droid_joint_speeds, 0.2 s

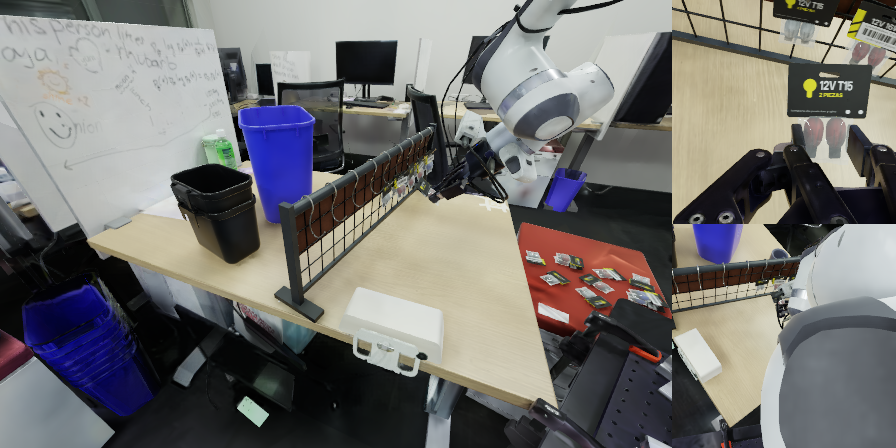R joints 44 18 -50 -138 109 153 49, 564 -63 151, 60 19 -78, 44 -89 12, 37. Camera 229 513 460, 67 -51 -54, -61 -79 -1

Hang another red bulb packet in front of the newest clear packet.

[0.05, -0.17, 0.18, 0.05, 0.48, 0.12, 0.35, 0.70]
